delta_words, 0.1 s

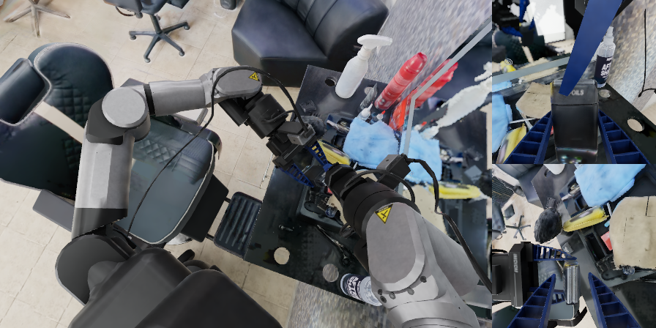R 195 574 176, -3 81 58, 61 47 -63, 44. L 173 619 196, 67 31 -68, -71 -1 -70, 55. Camera 985, 0 94 34, 100 0 0

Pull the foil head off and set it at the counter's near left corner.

R left 2 down 3 away 1 tipaway 0 close 44 L right 0 close 41
